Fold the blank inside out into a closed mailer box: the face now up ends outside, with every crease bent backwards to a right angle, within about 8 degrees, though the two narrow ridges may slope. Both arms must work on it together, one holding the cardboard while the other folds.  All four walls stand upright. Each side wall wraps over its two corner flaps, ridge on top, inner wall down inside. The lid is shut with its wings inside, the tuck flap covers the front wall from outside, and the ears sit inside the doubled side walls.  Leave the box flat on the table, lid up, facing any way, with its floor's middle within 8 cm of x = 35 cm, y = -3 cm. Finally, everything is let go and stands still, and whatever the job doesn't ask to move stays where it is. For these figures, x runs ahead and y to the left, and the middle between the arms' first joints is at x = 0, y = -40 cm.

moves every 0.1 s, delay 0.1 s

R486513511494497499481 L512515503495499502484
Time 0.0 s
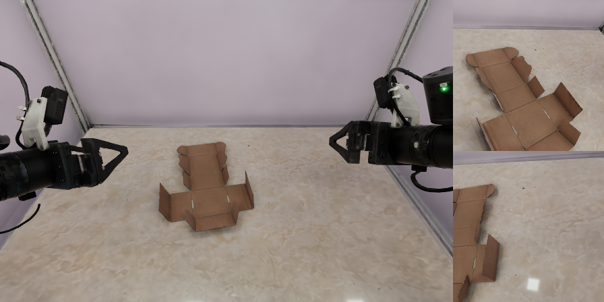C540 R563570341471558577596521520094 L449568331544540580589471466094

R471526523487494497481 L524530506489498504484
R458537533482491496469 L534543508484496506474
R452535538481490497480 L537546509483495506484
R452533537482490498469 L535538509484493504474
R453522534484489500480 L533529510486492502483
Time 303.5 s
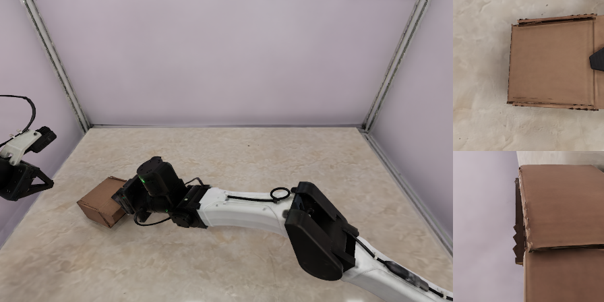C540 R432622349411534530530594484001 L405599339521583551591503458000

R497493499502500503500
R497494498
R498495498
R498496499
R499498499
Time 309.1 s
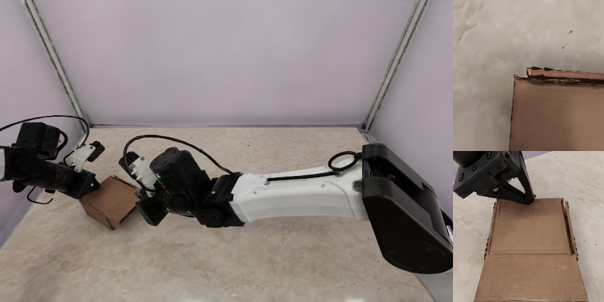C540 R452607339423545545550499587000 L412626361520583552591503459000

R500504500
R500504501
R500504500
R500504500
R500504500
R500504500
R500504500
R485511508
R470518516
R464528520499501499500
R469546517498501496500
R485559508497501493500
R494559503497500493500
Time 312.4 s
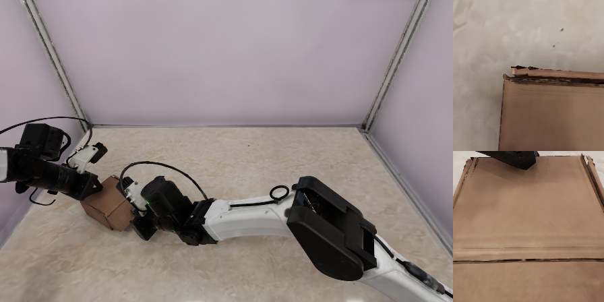C540 R441633345423546545550499586000 L414627360521584551591502458000

R500504500 L498498501
L498498501
R499495500 L498498501
R499496500 L499498501
R499497500 L499498501
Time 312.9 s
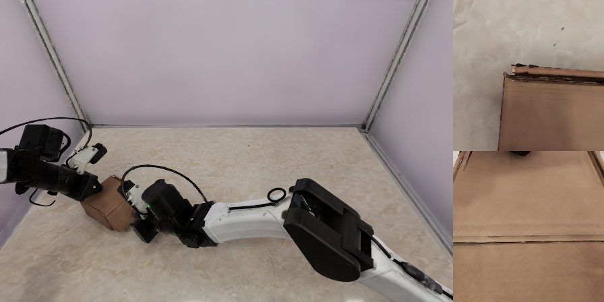C540 R442635345424546545550499586000 L414627360521583551591503458000

R500497500
R500498500
R500498500
R500497500
R500498500
R500498500
R497501502
R493504504
R490506505 L501500500
R491515505
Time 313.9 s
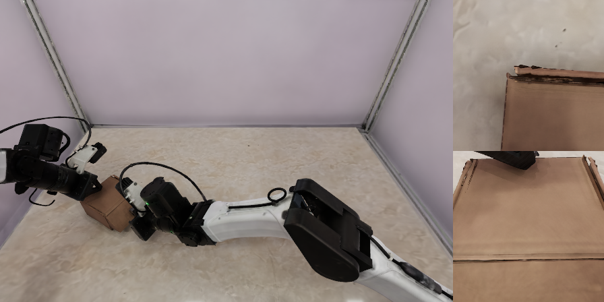C540 R439632346422543546550499586000 L414626360521583552591503459000

R494524504498500495500
R496528504497500494500
R498526504497500494500
R500523503497500494500
R501520503497500494500
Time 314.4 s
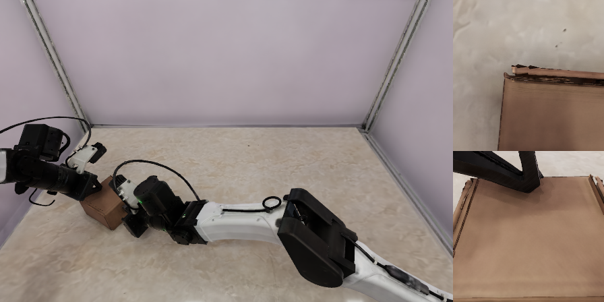C540 R435633348421541546550499586000 L414626360521583552591503459000

R500518502497500494500
R501518501497500495500
R502520501497500494500
R504521500497500494500
R504521500497500495500
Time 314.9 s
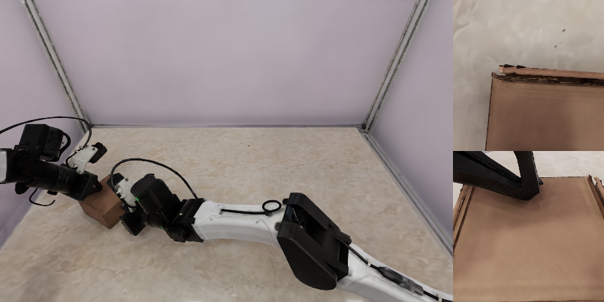C540 R433632349422541546551499586000 L414626360521583552591503459000

R520515490498500495500
R536508482498500495500
R546497476498500495500
R541462477
R537456480
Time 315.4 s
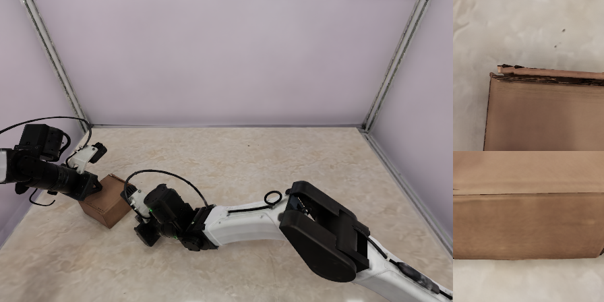C540 R444639345425549545551498586000 L414626360521583552591503459000

R534453479502500505500
R521459485502500505500
R508466490502500506500
R499475494502500505500
R500488493
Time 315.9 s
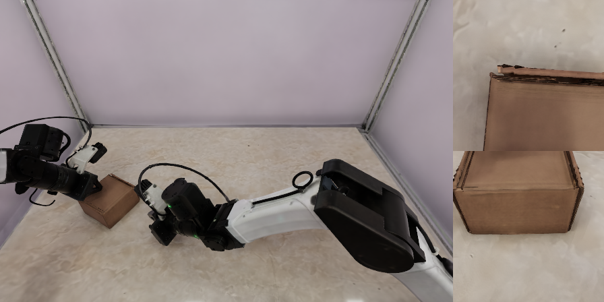C540 R454629341425547546551498586000 L414626360521583552591503459000

R501491493
R502492493
R501491494
R501489496
R500489499
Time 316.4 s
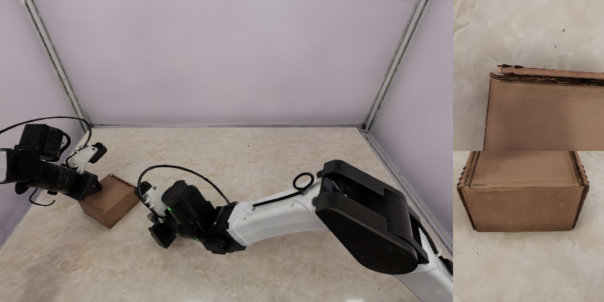C540 R455629339424547546551498586000 L414626360521583552591503459000

R500493501
hold
R501505500
R501505501
R501505500
R501505500
R501505500
R501505500
R500505500
R500504500
R500504501
R508493496500500499540 L500479499500500500524
R515483492500500499540 L500458499500500500524
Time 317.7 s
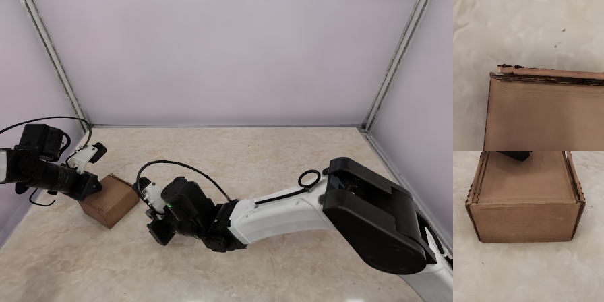C540 R455625339424545546551499586005 L414626360521583552591503459002

R522471488500500500540 L498442494500500500540
R522453487501499502540 L496434489500500500523
R513453491501499504537 L491447470497500500531
R505467494501499503520 L486460454493500500518
R501488495 L483467445492501500528
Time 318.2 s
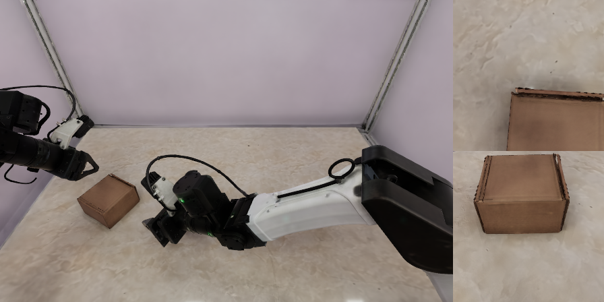C540 R462616336424545546551499586078 L414604359520579557591506459056

R501505495 L482466442492502499518
R501507495499499497500 L490476458494503499512
R501506495 L497490473494504498500
R501506496 L503503485493504498500
R501504498 L503506492493504498500
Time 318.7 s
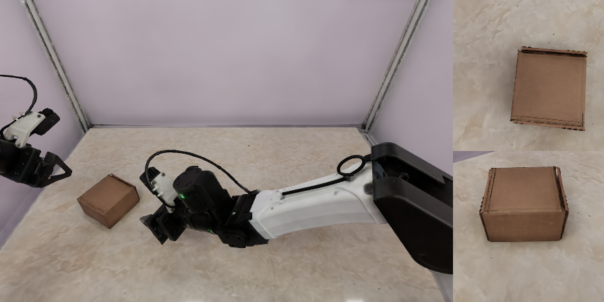C540 R462614335423545546551499586079 L408592344518581556592506461079

R500502499 L502504496495503498500
L502503498496503498500
L502501499498502499500
hold
hold
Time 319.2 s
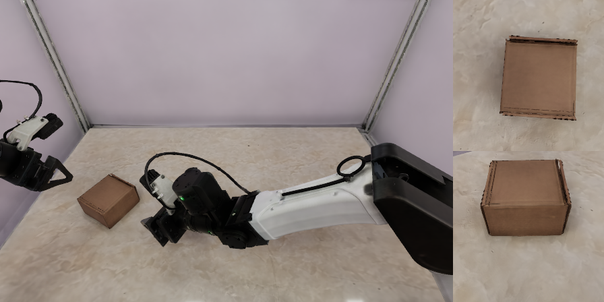C540 R462616335424546546551498586079 L409594343521583552591503458079

hold
hold
hold
hold
hold
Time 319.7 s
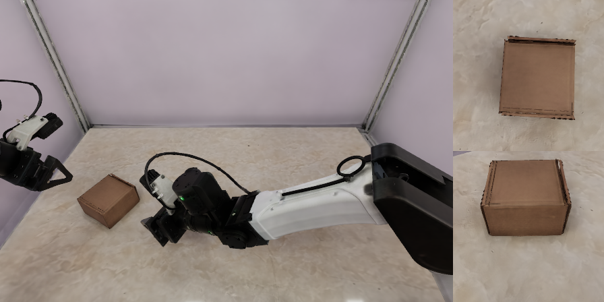C540 R462616335424546546551498586079 L409593342521583552591503458079

hold
hold
hold
hold
hold
